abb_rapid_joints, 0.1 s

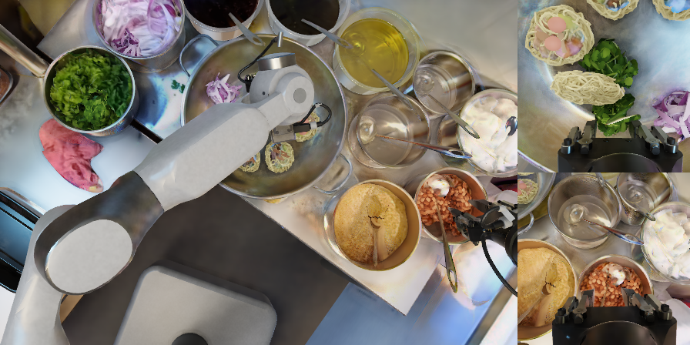R joints -97 -72 22 75 110 -23 -47, 604 -354 183, 28 10 -95, 63 -77 11, 38. L joints 143 88 -90 -39 -1 -19 63, 750 68 33, 35 13 -93, -51 86 -7, 43. Camera 448 54 949, 11 -5 -99, 33 -94 8
T_ROB_R: MoveAbsJ [-97.4,-71.6,22.3,75.5,110.4,-23.0,-47.0], vmax, fine, tool0;
T_ROB_R: g_MoveTo 38.4;
T_ROB_L: MoveAbsJ [143.0,88.4,-89.7,-38.6,-0.9,-18.6,62.5], vmax, fine, tool0;
T_ROB_L: g_MoveTo 42.7;

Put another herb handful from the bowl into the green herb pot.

T_ROB_R: g_MoveTo 38.6;
T_ROB_L: MoveAbsJ [142.9,88.0,-89.8,-38.9,-1.0,-18.6,62.3], vmax, fine, tool0;
T_ROB_L: g_MoveTo 64.3;
